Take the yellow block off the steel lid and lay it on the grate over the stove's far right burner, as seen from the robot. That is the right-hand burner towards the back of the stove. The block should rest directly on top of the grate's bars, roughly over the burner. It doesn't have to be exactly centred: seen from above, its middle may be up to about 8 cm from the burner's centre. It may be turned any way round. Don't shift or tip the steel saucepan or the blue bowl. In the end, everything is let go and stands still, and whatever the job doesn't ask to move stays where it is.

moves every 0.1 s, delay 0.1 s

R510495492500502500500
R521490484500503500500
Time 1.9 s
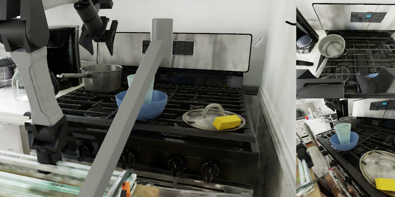C517 R463534488521569570596499472075

R535484473500506500500
R542482462498507500500
R546485452496508501500
R547490447495508502500
R549498445494509504500
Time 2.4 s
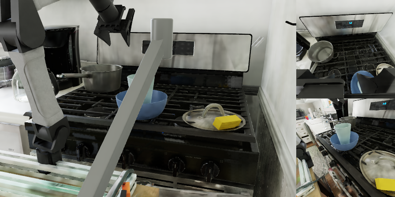C517 R488522474538563568588498453075

R548505446493509505500
R548514450493510506500
R550523454493510508500
R552534455494511509500
R553539456495512509500
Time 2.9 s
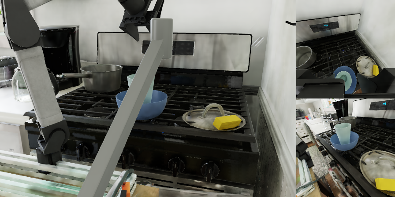C517 R510521453551563558576497436075

R553543458497513507500
R555547462498513506500
R558555464499513506500
R561558464499513505500
R559561465500512504500
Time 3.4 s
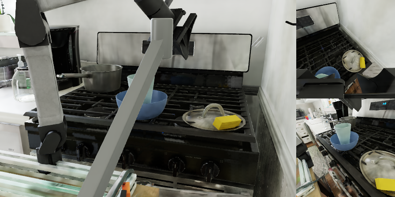C517 R533535433561567543558499419075

R557560466500511502500
R551557470500509502500
R545553474500507502500
R536547480500505502500
R528543484500504502500
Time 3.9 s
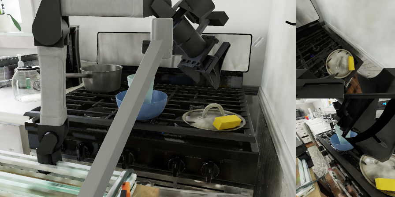C517 R549549422566566535547499412075

R517535491500502503500
R509529495500500504500
R503526498500500505500
R500526498500499505500
R499527498500500506500
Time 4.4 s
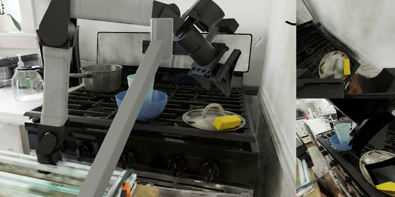C517 R553551420569564534546498411075

R498528498500499506500
R498525498500500506500
R498518499500500505500
R499507500
hold
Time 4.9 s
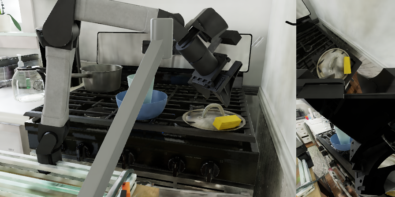C517 R553558419565568534546501411075

R499497500
R499498500
R499498500
R499498500
R499498500
R500498500
R500498500
R500498500
hold
R505505501504501498484
R510512502508502496484
R517521504514504494500
R521525506519506493506
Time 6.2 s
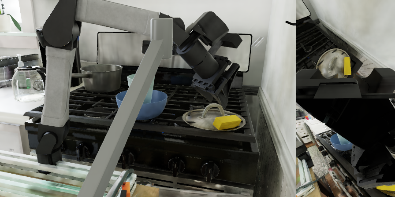C517 R554562419566566537545505411060

R525520509519505492500
R529516511516504492500
R528513512511503493500
R524513511507502495500
R518512509505501497500
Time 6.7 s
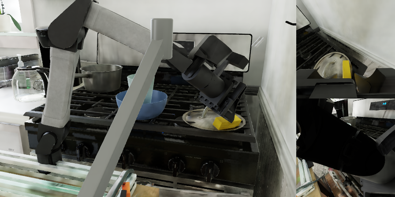C517 R562571421572555543541515410058

R514513508503501498500
R509510507
R506506507
R503505506
R502506506
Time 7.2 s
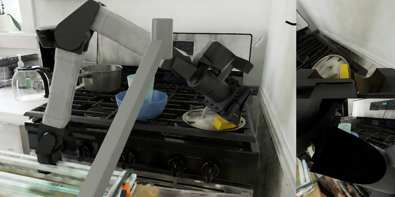C517 R565572421573553543541515410058

R502507506
R501507506
R501507506
R500507504
R500505501
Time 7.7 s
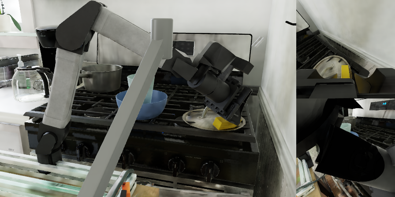C517 R565573423573552544541517411058

R500502499
hold
hold
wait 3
R500500499500500500460
R500500499500500500460
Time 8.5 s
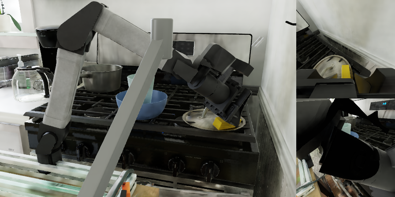C517 R565573423573553544541517411044

R500500499500500500460
R500500499500500500475
R500500499500500500476
R500500499500500500476
hold
R500494499
R500488500
R502481503
R504473505
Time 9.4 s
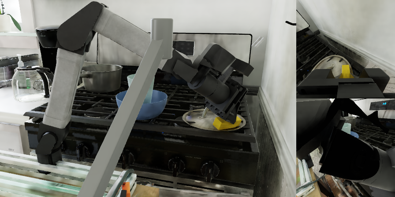C517 R565573423573553544541518411025

R510469512
R515468520
R516470526
R513473527500499503490
R508472527499498503490
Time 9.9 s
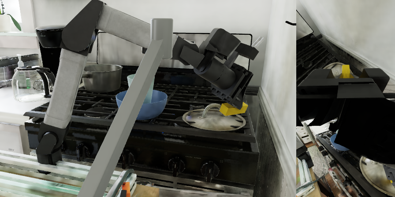C517 R572561432574550546544516412025

R504467527498497502490
R492471535497496501490
R482476542497494500490
R469487548496492500490
R461487550495491499490
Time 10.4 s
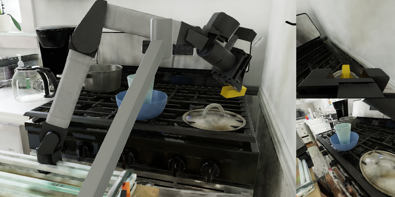C517 R571555446571550550551513415025

R457486550495491496490
R456482551495491493490
R460482555496491490490
R466482559497491487490
R473485562498493487490
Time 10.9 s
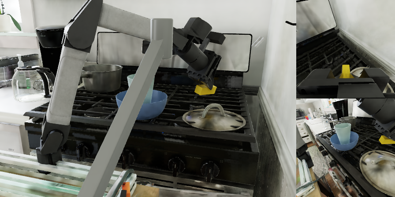C517 R552561473561555557564507424025

R477488562499496488490
R485488556501499489490
R490495549502502492490
R497502537502504495490
R500506530501505497490
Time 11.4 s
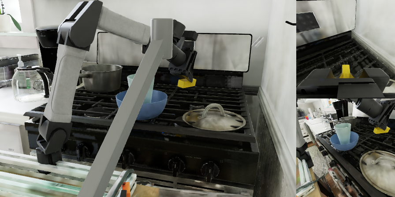C517 R543562494561551560570501428025

R504499518502505497490
R507488510503504496490
R509479506505503495490
R509478505505502495490
R508479505504501495490
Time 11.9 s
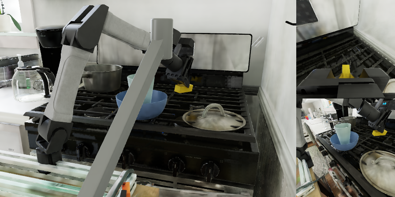C517 R542567497563553557567500426025

R507480505504501496490
R506481504504501496490
R505484504503501497490
R502491502
R500496500
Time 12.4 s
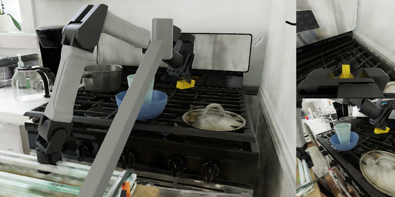C517 R544562498565549558567500425025

hold
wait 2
R506503506
R513505512
R520510519
R522522521
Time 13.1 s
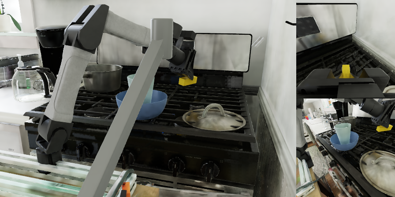C517 R550559503567544559566500425025

R520532519497500504490
R518537517496500504490
R513536513496500504490
R511534510497499504490
R507530507497499503490
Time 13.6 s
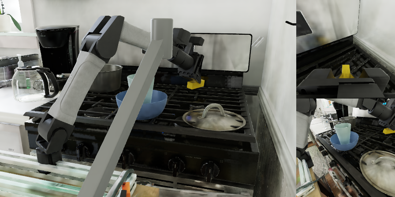C517 R557568509566546559566500425025

R505528506498499503490
R504524505
R504520505
R503514504
R502510504
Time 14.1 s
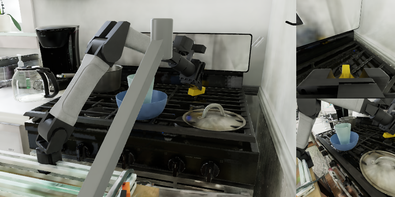C517 R558574510565549558566500425025

R502508503
R502508503
R501509503
R501509502
R501509502
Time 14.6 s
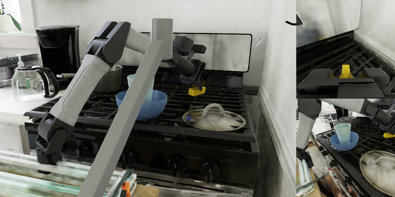C517 R558575510566548558566500425025

R500507501
R499504501
R499504500
R499503500
R499503500
R498503500
R499503500
R499503499
R499503499
R498503500
R498503500
R499503499499500500540
R499503499499500500540
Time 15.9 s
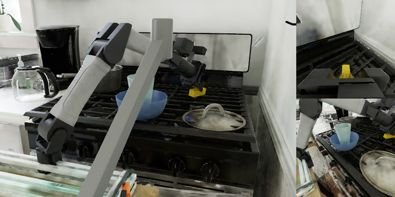C517 R559575511566548558566500425026

R499503499499500500540
R499501499499500500526
R498491497499500500506
R496483496
R491470492
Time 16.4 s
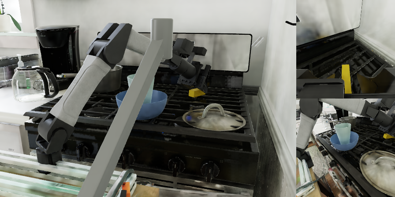C517 R559576511565549558566500425074

R487457488
R481444483
R477429479502500497500
R476426478504500496500
R475436478503500496500
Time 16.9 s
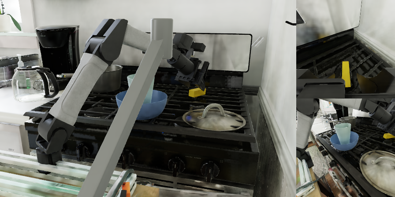C517 R554562506566548558566500425074

R480462482
R484486486
R487501488497500504500
R488503489496500504500
R489498490497500503500
